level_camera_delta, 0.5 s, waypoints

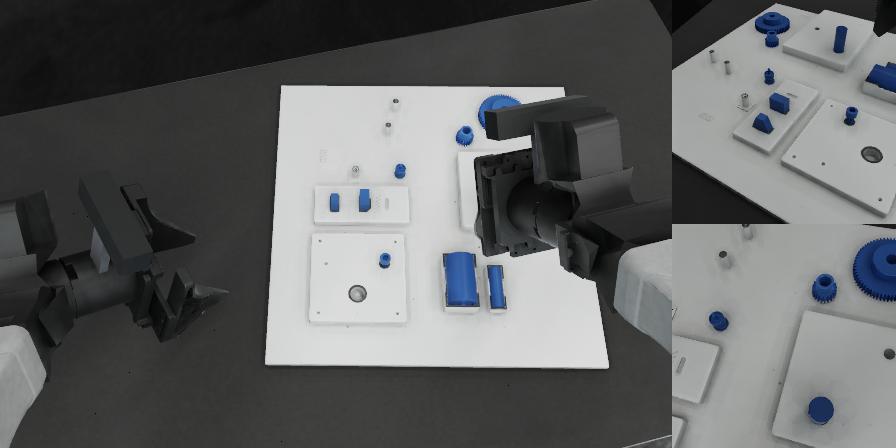R 171 678 323, -23 76 60, 96 9 25, 36. L -148 673 273, 78 41 48, 53 -1 -85, 73. Camera 763, -1 90 44, 100 1 0

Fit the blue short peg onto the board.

R517486506506503492499 L500500500
